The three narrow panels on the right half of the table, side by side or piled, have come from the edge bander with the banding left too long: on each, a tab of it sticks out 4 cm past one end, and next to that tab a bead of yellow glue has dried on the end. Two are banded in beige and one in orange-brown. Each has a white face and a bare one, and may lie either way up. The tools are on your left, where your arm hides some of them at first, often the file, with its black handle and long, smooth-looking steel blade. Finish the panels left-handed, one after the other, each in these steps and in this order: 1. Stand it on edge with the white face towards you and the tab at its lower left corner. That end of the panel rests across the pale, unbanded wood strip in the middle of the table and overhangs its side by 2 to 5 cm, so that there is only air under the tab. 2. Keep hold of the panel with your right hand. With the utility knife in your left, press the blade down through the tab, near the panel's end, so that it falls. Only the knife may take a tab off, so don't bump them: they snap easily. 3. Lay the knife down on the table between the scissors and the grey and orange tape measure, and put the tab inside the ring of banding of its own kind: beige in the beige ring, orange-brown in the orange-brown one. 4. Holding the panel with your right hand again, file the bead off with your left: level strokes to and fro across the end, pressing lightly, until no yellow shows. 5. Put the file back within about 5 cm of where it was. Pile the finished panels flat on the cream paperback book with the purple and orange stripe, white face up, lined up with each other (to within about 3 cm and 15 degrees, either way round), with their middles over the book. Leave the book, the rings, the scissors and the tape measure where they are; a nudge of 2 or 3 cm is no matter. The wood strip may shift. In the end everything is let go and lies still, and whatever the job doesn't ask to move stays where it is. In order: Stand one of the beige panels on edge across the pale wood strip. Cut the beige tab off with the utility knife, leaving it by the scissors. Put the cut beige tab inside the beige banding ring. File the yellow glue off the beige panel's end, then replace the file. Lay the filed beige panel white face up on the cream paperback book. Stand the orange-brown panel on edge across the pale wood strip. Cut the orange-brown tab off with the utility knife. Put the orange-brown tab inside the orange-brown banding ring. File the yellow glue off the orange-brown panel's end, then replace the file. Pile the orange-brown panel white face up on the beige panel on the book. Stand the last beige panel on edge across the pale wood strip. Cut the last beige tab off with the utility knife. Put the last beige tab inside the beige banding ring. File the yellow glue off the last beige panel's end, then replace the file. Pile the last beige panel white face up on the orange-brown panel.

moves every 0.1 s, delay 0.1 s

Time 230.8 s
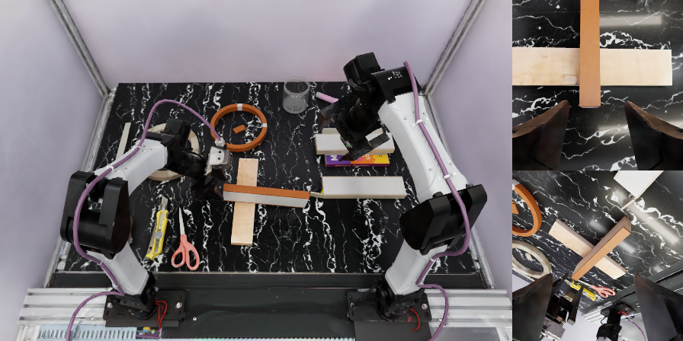C559 R541682378491596528552529420087 L473719365581559494496495400062

L519529510502497501500
L513521512502496502500
L508517512502496503500
L502514510501496503500
L498513508500497504500
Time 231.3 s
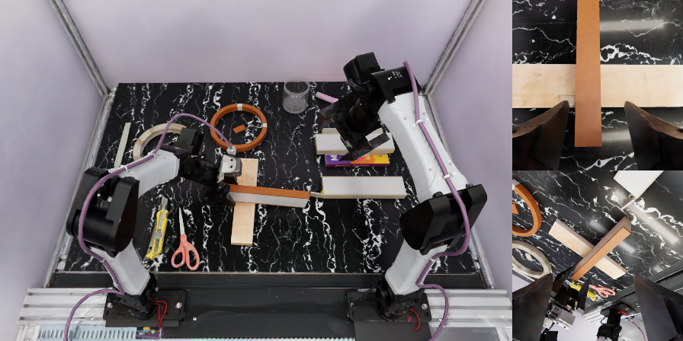C559 R541682378491596528552529420087 L481724365582557495496497400062

L496514506499497504500
L495514505499497505500
L495514504499497505500
L495514504499498505500
L496512503499498504460
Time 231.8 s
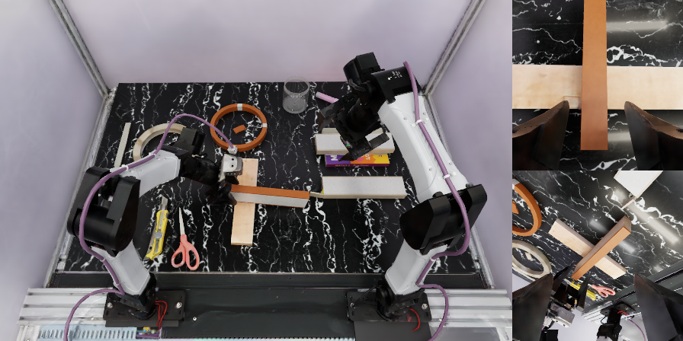C559 R541682378491596528552529420087 L481725367582557497498497400062

L497508502499499503460
L498502502500499501460
L499500501500500500476
L500499500500500500478
L500499500500500500479
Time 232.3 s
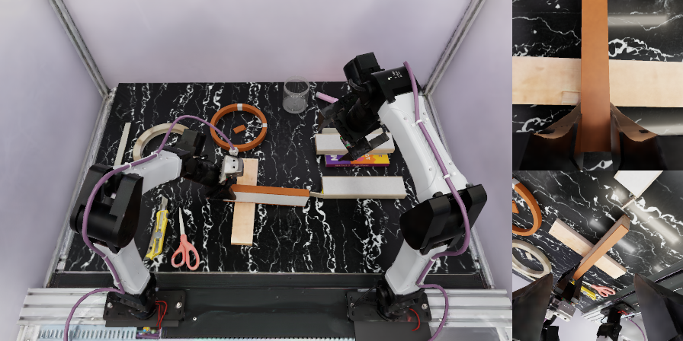C559 R541682378491596528552529420087 L480728367580560497499496400022

L500499500500500500479
L500498500
L500497500
R499502500 L500483500
R497503500 L500470500
R488510500 L500455501
R480517499 L502442502
R480518498 L503443501502500497490
R476522499 L509449501498496494490
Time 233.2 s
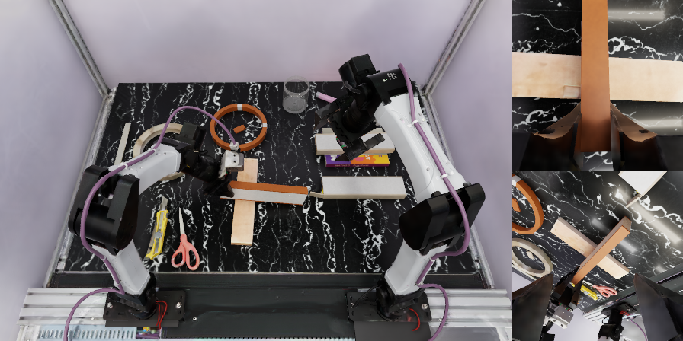C559 R538684378489595528552530420087 L479722368577563496500494400022

R474524502 L512460500493492492490
R475526502 L517470502488487490490
R476525502 L522473506486485489490
R487517503500503498500 L526474509486484487490
R497510504501503498500 L528476510485483485490
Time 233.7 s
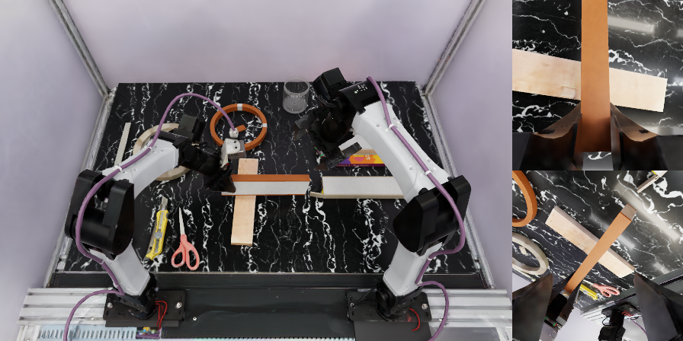C559 R527691377488596527553529421087 L481716367579562499514480403022

R503507503501503497500 L528478510484484484490
R505506501500502497500 L528482508482484483490
R505506499500502497500 L529483505481486482490
R505506499499502497500 L530482504481487481490
R505505499499502497500 L531479503481488480490
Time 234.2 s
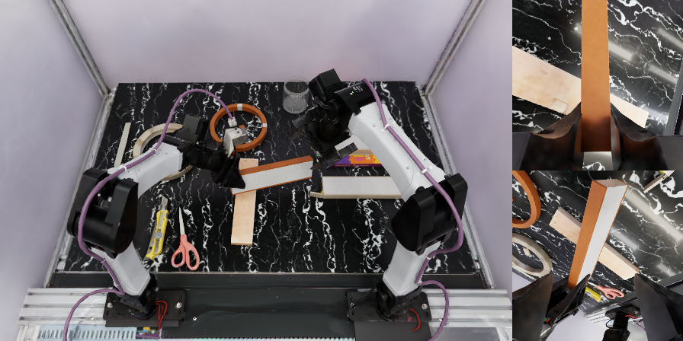C559 R526692378488595528552530420087 L486716370582557507536458416022

R503502499 L531475503481489480490
R502501499 L530472502481490479490
R501501498 L529471501482492479490
R500501498 L527470500482493479490
R500501497 L526469500482494479490
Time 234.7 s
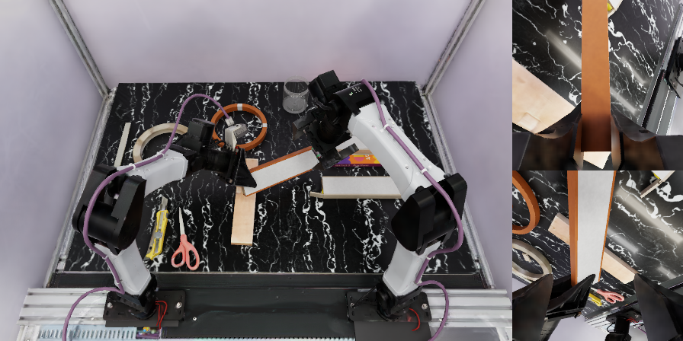C559 R527693379491595529551529419087 L493716370587548510544433440022

R500501497 L525467499481494480490
R500501497 L524466498483496480490
R500501498 L519468498488498483490
L517469497491500484490
L514470497493501485490
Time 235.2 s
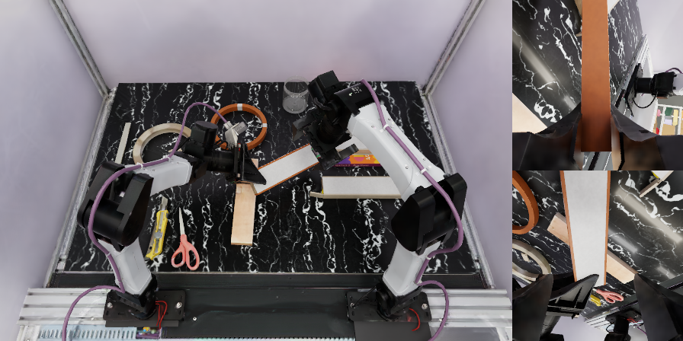C559 R527693378491595528551529419087 L499713370591539512541415468022

L514471496493501485490
L513473496495502486490
L512473496496503487490
L511473496496503487490
L509474497500504489490
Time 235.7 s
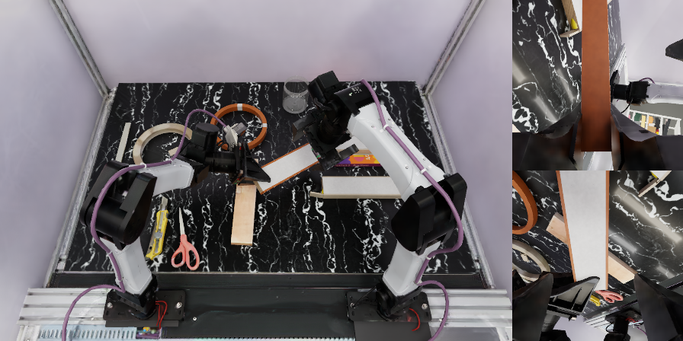C559 R527693378491596528552528419087 L502710370594533512535408485022

L507476496503504490490
L506478497506505492490
L505479497507505492490
L505480497508506493490
L505480497509506493490
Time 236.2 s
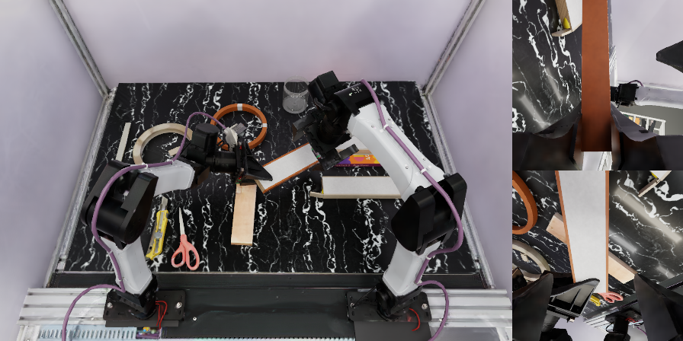C559 R527693378491596528552528419087 L503709370594531512532406491022

L504482497508506493490
L503484499507504495490
L502488500506502496490
L501492502504500498490
L501494502503500499490
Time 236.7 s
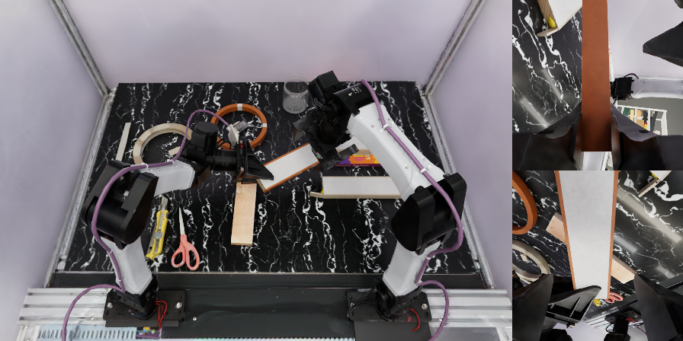C559 R527693378491596528552528419087 L504706369597525508526405484022

L500496502
L500497501
L500498501
L500498501
L500498501
L500498501
L500498501
L500498501
L500498501
hold
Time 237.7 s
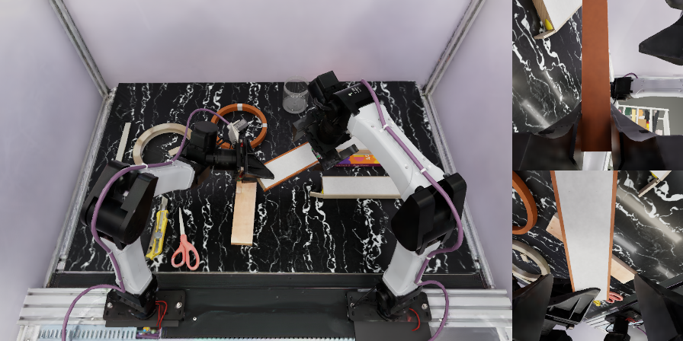C559 R527693378491596528552528419087 L504705369597524508525405483022

hold
L500500502
L500500502
L500500502
hold
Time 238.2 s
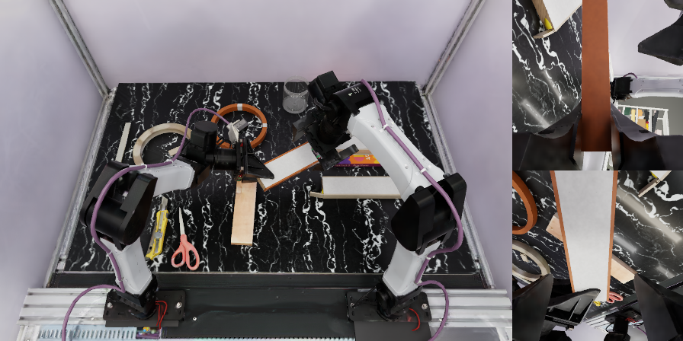C559 R527693378491596528552528419087 L504704369597524508525405483022

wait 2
R497507503
R495515507499499501500
R492524510
R490528513499498502500
R491522513
R493510511502498502500
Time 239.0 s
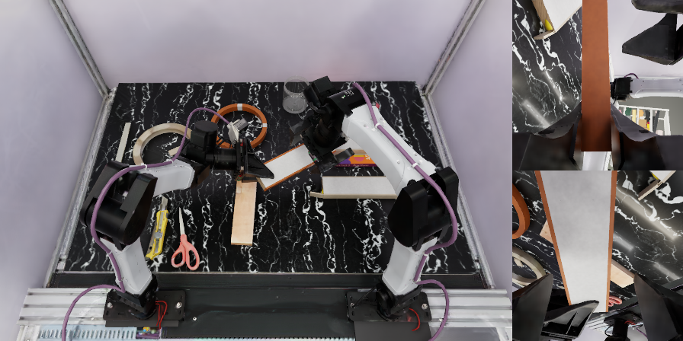C559 R525700379491597524552525418087 L504704369597524508525405483022

R495502508503499502500
R497498506503499502500
R498498504
R499499503
R499499503
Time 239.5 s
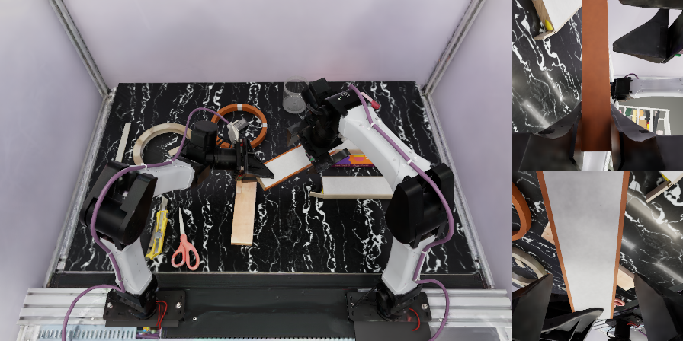C559 R524702381489596524552526419087 L504704369597524508525405483022

R498505503
R497508504
R498509503
R497508503
R496508503
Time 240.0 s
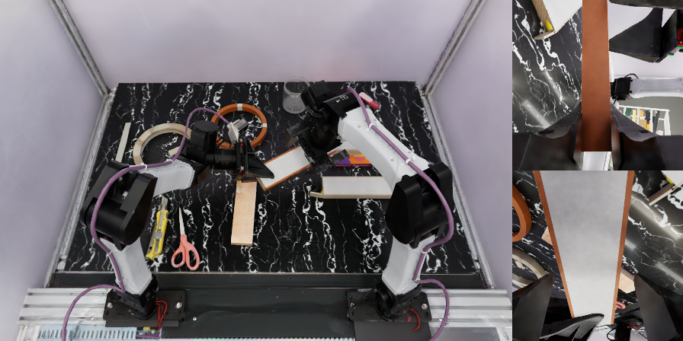C559 R524704382489596525552527419087 L504704369597524508525405483022

R496510503
R496511503
R496509502
R496509502
R496509502
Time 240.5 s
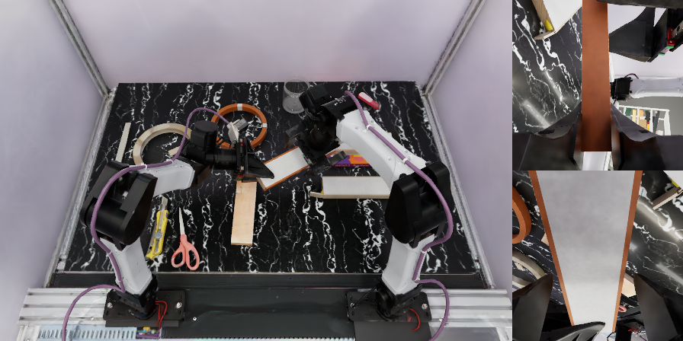C559 R523707382488596526552528419087 L504704369597524508525405483022

R497507502
R498506501
R499504501
R499503500
R499503500
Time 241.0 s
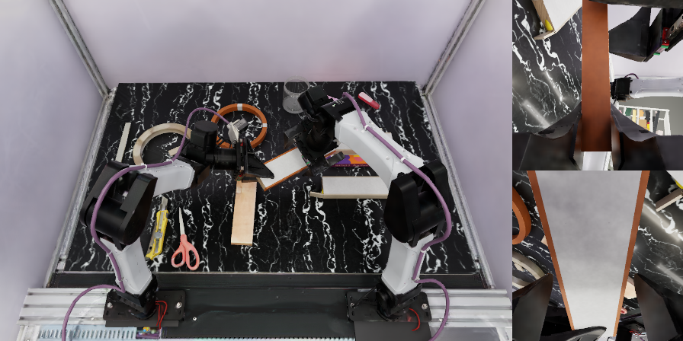C559 R522708383488596526552529420087 L504704369597524508525405483022

R499503499
R499503499
R500503500
R500502500499500499460
R501501501500500499460
R501499501500500499460
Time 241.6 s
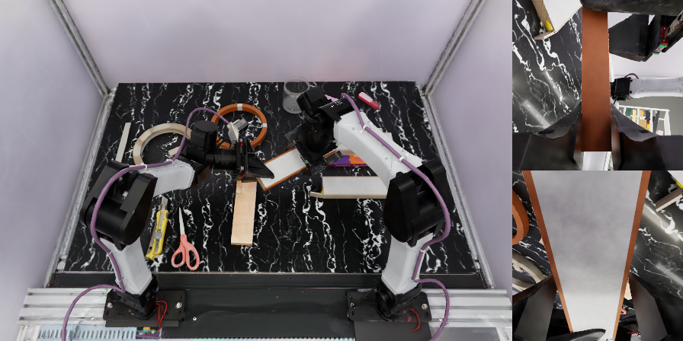C559 R522709383488596526553528420070 L504704369597524508525405483022

R501499500500500499460
R501499500500500499460
R501499500500500499460
hold
hold
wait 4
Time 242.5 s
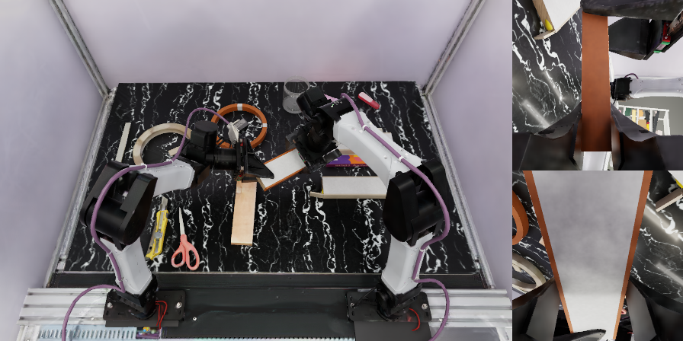C559 R522709383488596525553528420064 L504704369597524508525405483022

hold
hold
L500500500500500500540
L500500500500500500540
L500501500500500500538
R498495502 L499505497
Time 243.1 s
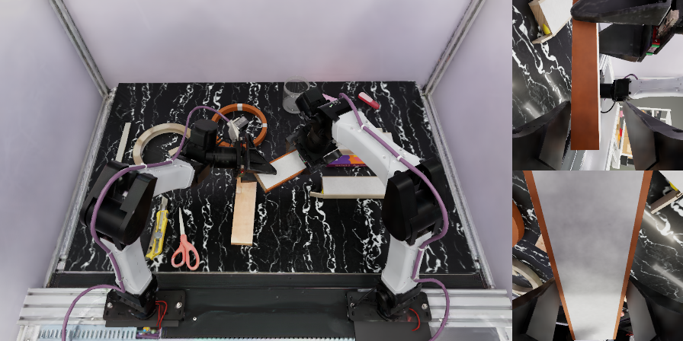C559 R523710382491597524553525419064 L505703370597523509524405480059

R497493504502500503490 L498507496496500502500
R497493503502500504490 L498507496496500502500
R497493503502500504490 L498507496496500502500
R497493503502500503490 L499507496496500502500
R496493503502500503490 L499507496496500502500
R496493503502500503490 L489504496497500501500
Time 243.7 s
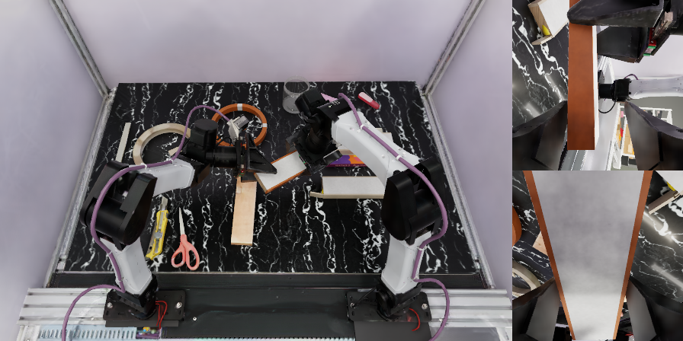C559 R523711382491597523553524419064 L505703370597523509524405480062

R497494503502500503490 L480500496
R500495505502501502490 L467496495
R503496507501502501490 L457490496
R505496508501503500490 L455487495
R515497519499507498490 L464491499502504502500
